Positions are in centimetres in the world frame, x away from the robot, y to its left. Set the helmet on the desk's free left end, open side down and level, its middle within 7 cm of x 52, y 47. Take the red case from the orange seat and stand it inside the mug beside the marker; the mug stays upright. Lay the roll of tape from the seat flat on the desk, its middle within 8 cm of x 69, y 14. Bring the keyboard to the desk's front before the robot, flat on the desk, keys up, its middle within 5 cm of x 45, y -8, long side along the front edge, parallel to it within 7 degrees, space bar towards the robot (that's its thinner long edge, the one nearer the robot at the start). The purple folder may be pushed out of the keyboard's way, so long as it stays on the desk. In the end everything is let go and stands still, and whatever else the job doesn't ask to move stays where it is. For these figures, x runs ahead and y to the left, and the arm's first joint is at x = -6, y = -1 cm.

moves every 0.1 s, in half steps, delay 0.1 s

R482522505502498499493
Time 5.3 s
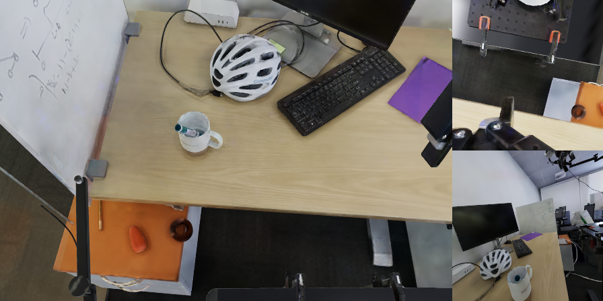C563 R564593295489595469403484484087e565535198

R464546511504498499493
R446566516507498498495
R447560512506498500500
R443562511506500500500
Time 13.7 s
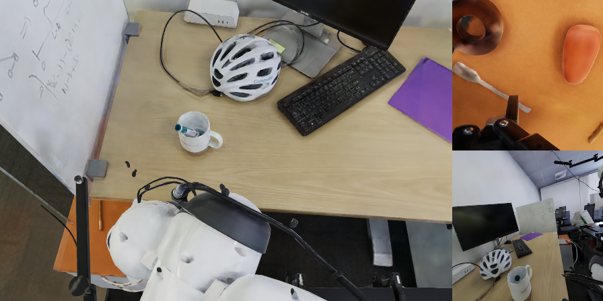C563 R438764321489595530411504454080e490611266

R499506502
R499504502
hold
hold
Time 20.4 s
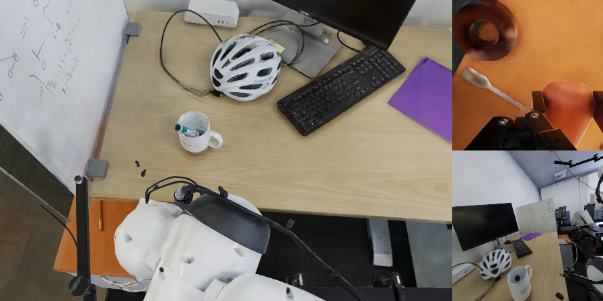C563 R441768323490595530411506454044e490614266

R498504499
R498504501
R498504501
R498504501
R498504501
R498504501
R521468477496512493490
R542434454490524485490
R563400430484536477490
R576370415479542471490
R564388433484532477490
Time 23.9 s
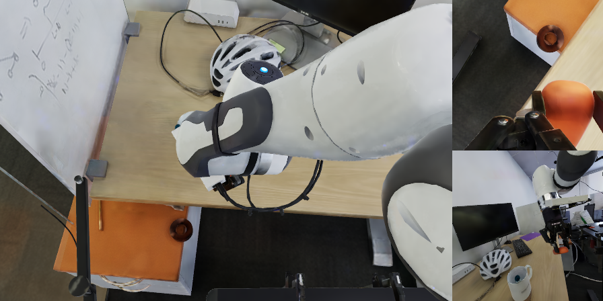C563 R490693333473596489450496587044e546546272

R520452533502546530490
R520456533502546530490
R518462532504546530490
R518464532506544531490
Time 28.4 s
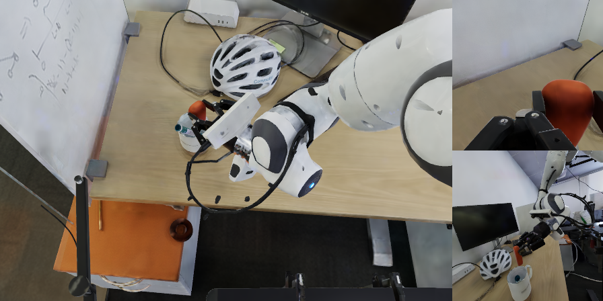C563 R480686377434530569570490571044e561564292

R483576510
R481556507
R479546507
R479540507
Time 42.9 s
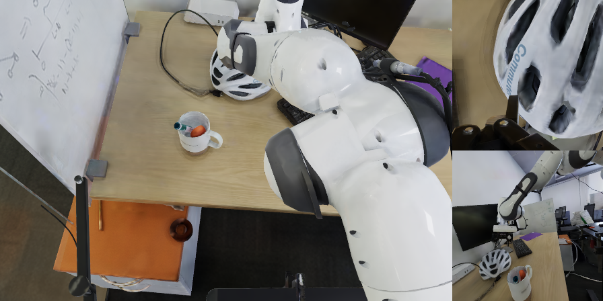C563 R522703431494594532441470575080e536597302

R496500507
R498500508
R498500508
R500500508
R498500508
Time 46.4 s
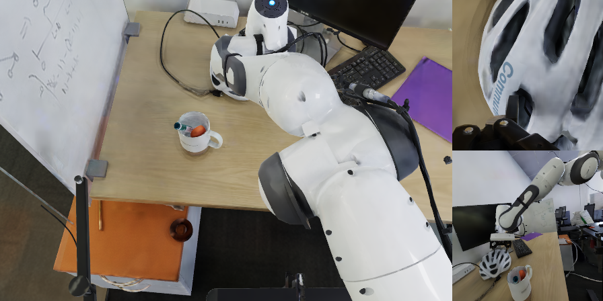C563 R519713436497593535443469577080e535613303

R507502504
R505500504
R506500502
R504500501
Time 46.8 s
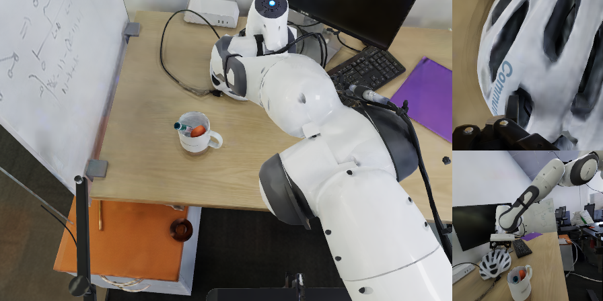C563 R519713437498593536443469576080e535613303

hold
hold
hold
hold
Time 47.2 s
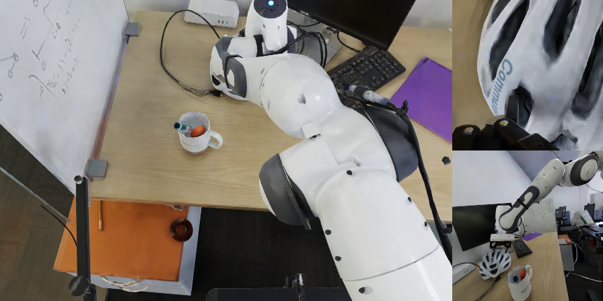C563 R520713437498593536443470576080e535614303

R502500501500500500460
R502500501500500500460
R502502499500500500460
R504504499500500500460
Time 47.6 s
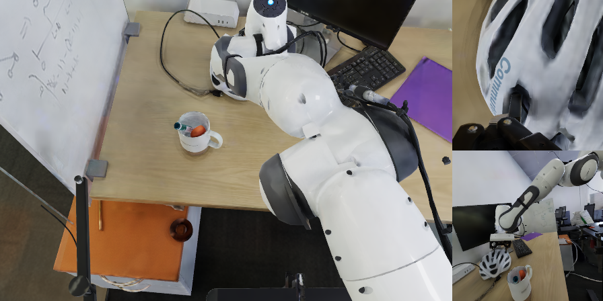C563 R519713437499593536443470576076e535613303

R504504499500500500460
R504504499
R504504499
R504504499
R504504499
R504504499
R502504499
R502504499
R502504499
R502504499
R502504499
R502504499
R502504499
R502504499
R504504499
R502504499
R502504499
R502504499
R501478496
R498452491
R480422482
R463396475
R459402474500498500460
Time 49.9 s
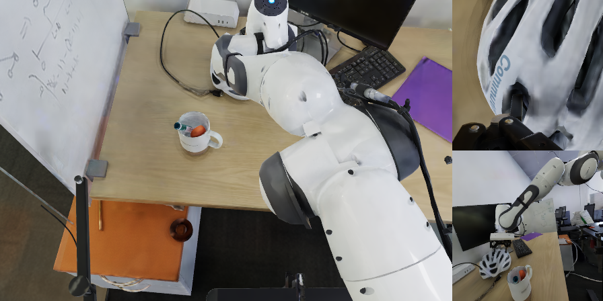C563 R520712437499593536443470576074e535612303

R459418476499498502460
R467440478499498502460
R476456481
R482462484
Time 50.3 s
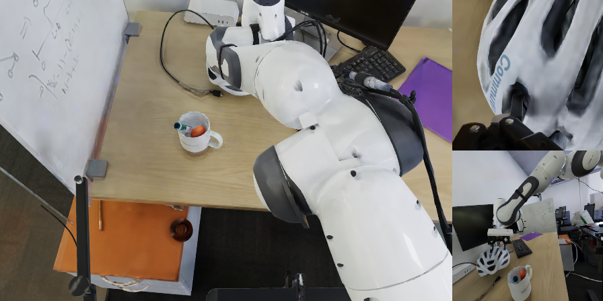C563 R517704436499593536442470576074e533605302

R480460488
R480460490
R486468492
R493484494
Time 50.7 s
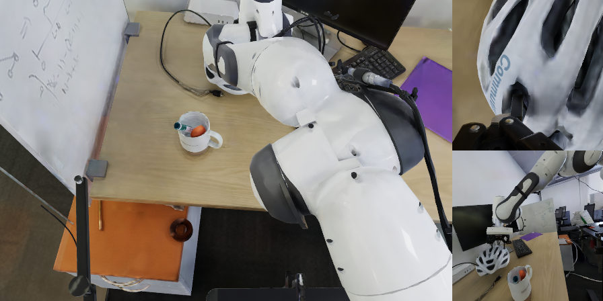C563 R515701435499593536442470576074e531602301

R503498497
R506508500
R505510504
R501506504
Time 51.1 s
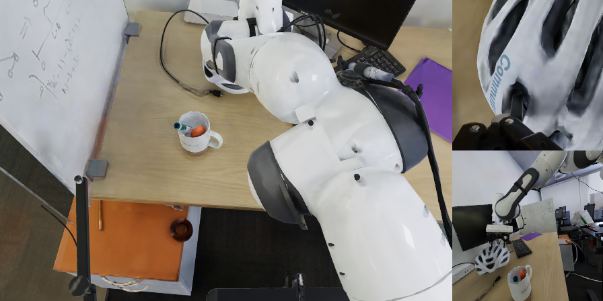C563 R515699433498594535442470576074e530598300

R498502508
R496500507
R496500507
R496500507
R496502507
R496502507
R466500501502492501490
R438498493500482500490
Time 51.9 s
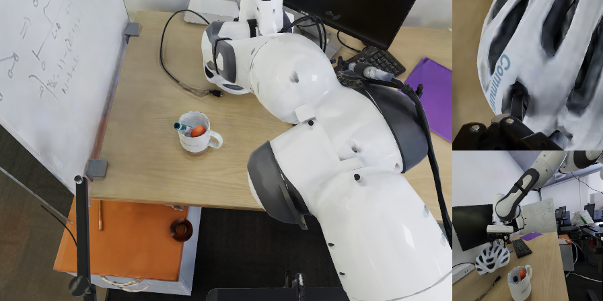C563 R515699433498593536442470576074e530598300

R413498486500476500490
R423498487500480500490
R421498484500478500490
R422498482500476500490
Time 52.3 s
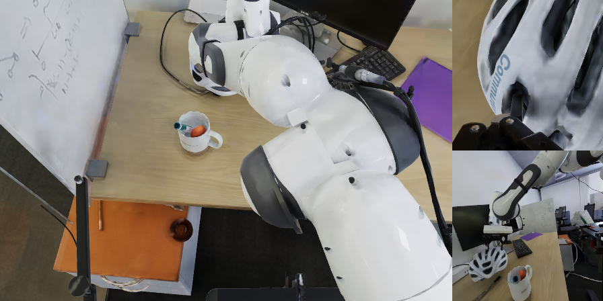C563 R504698432495593536435470569074e528599299

R416498481500472500490
R433498486500478500490
R430498483500478500490
R426498481498476499490
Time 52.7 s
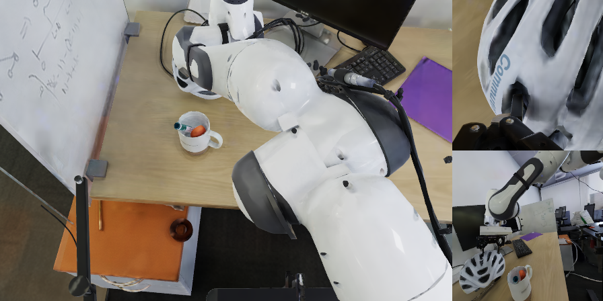C563 R492698429490593535426469560074e525599298

R415500478498472499490
R433502481498476499490
R429506478496476499490
R426510475496474499490
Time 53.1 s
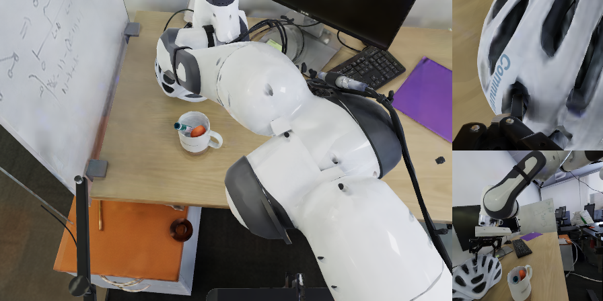C563 R481697426485593535420468550074e523599297

R416510472496470499490
R433510479497476497490
R430512476497474497490
R426514473497470497490e499532504
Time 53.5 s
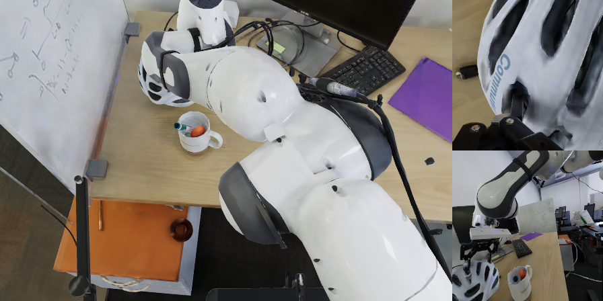C563 R471697423481593532414468541074e521601296

R417514469497466497490e499536504
R418516460497462497490
R423518456499460498490
R442516461499464496490
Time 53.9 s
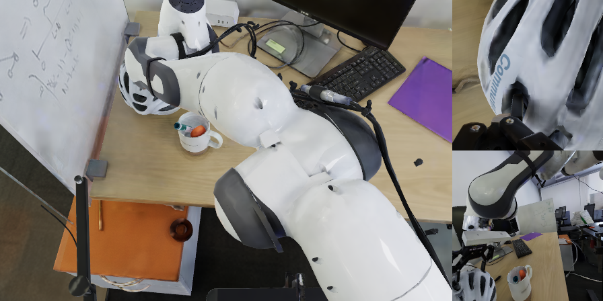C563 R456698417475593528408468524074e519604296

R451518451497462495490
R456520442499456496490
R469518448497464495490
R480522432497462495490
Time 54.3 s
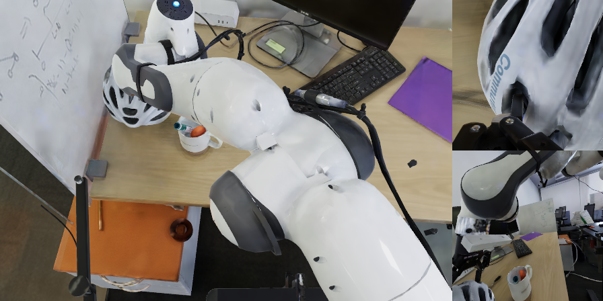C563 R446700410469592523406467505074e518605295

R489522420498458493490
R497516429498466493490
R500512419497466495490
R501506415497466495490
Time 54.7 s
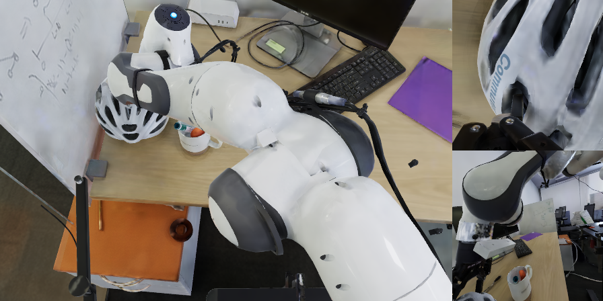C563 R442705403466592518406468488074e518603295

R503506416497466495490
R509508422498472493490
R516510430498480493490
R517510438498486493490
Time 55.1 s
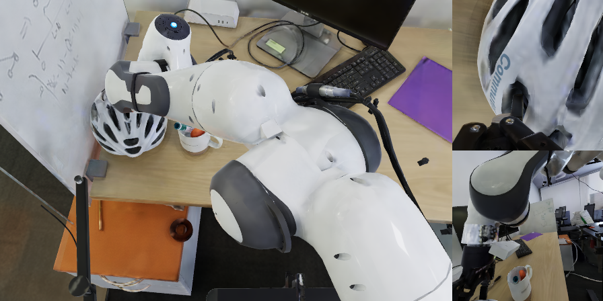C563 R440707394464592512409467475073e518598294

R520512450498490493490
R520510458497494495490
R520510466499496496490
R519506470
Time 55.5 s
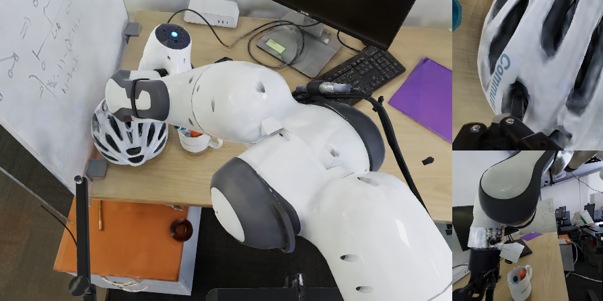C563 R440710390464593511410468471073e519596294

R516506473
R513506477
R512506479
R512502480
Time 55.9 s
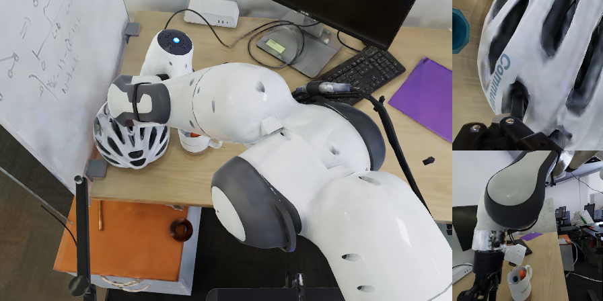C563 R441712389464593511410468471073e519596294

R512502480
R512502480
R512502480
R512502480
R512502480
R511502484
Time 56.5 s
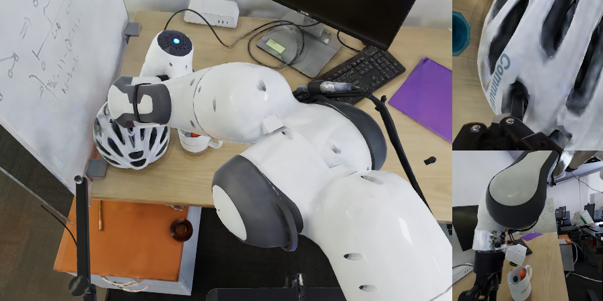C563 R441712388464593511410469470073e519595294

R510502488
R506502493
R503502497
hold
